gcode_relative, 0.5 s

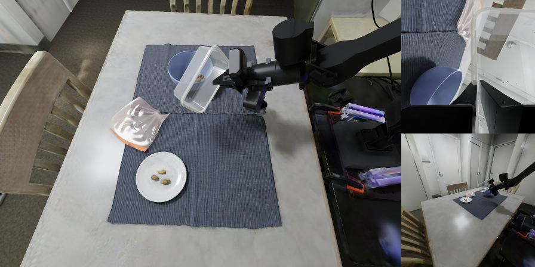R 457 -91 148, 91 -11 -41, 42 32 85, 2. Camera 478 250 527, 3 -44 -90, -100 -7 0

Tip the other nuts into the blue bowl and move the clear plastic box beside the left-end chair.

G91 G1 X-19.6 Y108.4 Z-17.6 A22.7 B6.9 C4.2 S0.0
